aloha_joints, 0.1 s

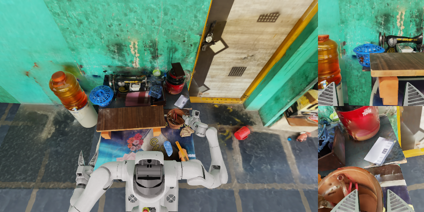R joints -61 -41 18 -128 104 -63 -54, 513 -292 191, 66 14 -74, -6 -97 -24, 44. L joints 139 31 -18 -106 -44 -53 -9, 203 467 197, 98 3 -21, 3 -100 0, 108. Camera -163 -19 1507, 51 -3 -86, -1 -100 3
[2.430, 0.535, -0.321, -1.855, -0.768, -0.924, -0.160, 0.90, -1.072, -0.709, 0.307, -2.229, 1.817, -1.100, -0.939, 0.36]

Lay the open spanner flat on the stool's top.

[2.430, 0.535, -0.321, -1.855, -0.768, -0.924, -0.160, 0.92, -1.004, -0.883, 0.264, -2.163, 1.829, -1.162, -0.800, 0.38]
